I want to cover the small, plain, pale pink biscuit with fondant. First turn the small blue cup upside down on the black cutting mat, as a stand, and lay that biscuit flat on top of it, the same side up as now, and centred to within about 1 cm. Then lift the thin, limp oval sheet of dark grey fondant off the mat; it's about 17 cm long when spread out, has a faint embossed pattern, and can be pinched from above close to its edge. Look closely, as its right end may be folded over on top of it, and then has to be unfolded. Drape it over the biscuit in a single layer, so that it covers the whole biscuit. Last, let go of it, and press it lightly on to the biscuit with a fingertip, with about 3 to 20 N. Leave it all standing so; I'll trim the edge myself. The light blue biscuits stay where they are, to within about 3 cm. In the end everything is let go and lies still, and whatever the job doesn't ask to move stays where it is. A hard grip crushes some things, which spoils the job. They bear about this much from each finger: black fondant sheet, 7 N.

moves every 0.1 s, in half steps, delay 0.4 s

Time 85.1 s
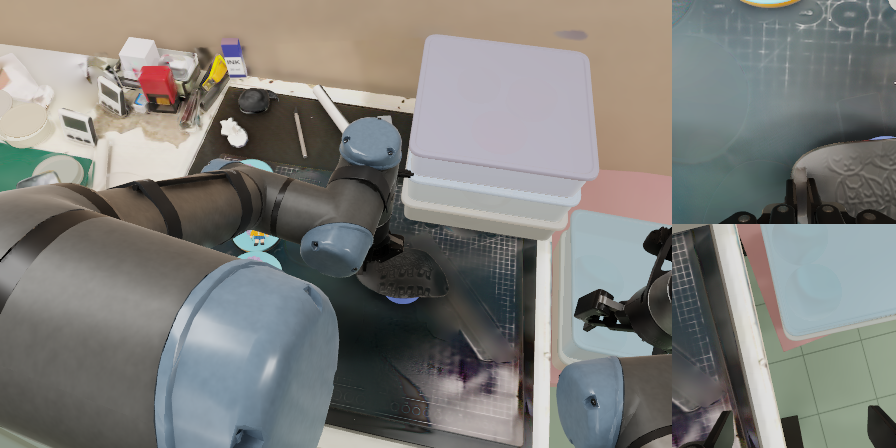C558 R600683315507598516591500459088 L513711358500600500599500488010

L502500500500498500514
L502500500500498500514
L502500500500500500514
L500498500500500500505
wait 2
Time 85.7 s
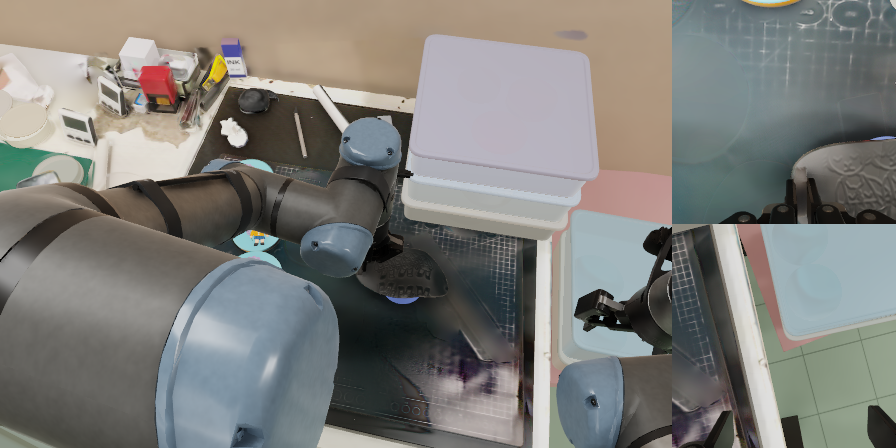C558 R600683315507598516591500459088 L513711358500600500599500489018

hold
hold
hold
hold
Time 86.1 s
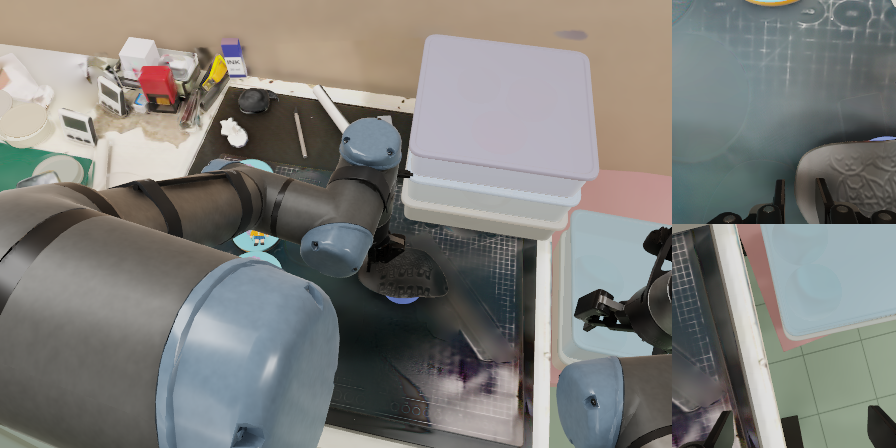C558 R600683315507598516591500459088 L513711358500600500599500489024

hold
L500488500
L500478500
L500466500
L500462500
L512464497
L522470495
L532474494
L534480494
